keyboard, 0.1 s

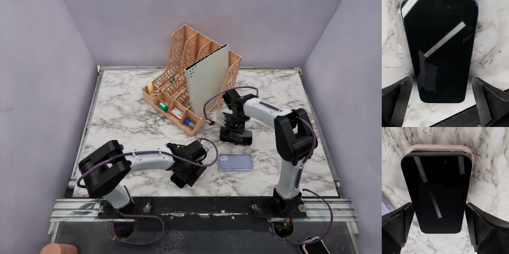R 211 924 492, -14 99 2, 16 0 99, 71. L -25 941 309, 19 96 21, 76 0 -65, 84. Camera 958, 1 87 50, 100 -1 0

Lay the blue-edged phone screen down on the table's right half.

R> w1 x14
